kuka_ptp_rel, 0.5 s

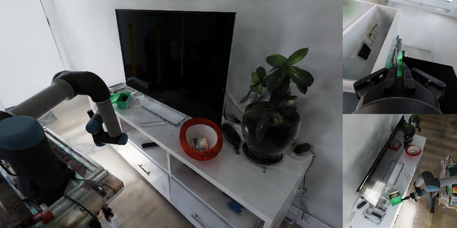R joints -164 -2 84 -262 -81 -100, 651 362 249, 91 41 0, -7 16 98, 14. Camera -174 -625 882, 74 43 -53, 47 -88 -5

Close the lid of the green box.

PTP_REL {A1 0.18, A2 -2.88, A3 2.76, A4 0.32, A5 -0.09, A6 21.12}
GRIP(0.2)
